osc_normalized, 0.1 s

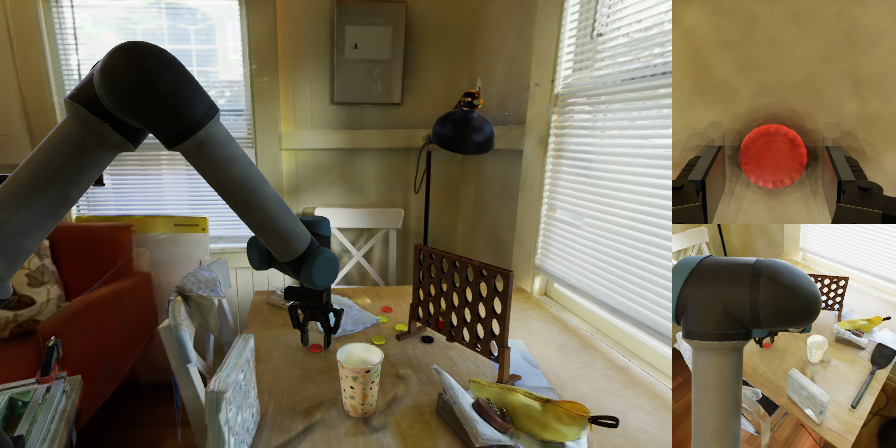R 579 281 22, 0 0 -100, -76 65 0, 45. Camera 278 -531 501, 39 89 -21, 92 -40 0

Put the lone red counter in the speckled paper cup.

[0.000, 0.000, 0.000, 0.000, 0.000, 0.000, -0.05]
